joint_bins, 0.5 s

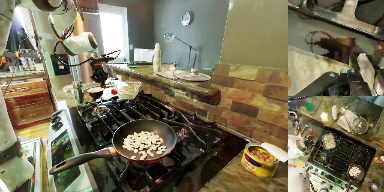R joints 20 24 30 -105 -31 114 -47, 459 390 107, 11 -27 -96, -94 -35 -1, 15. Camera 197 -540 373, 50 79 -35, 84 -54 -1

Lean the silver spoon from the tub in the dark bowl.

128 128 128 128 128 128 128 10
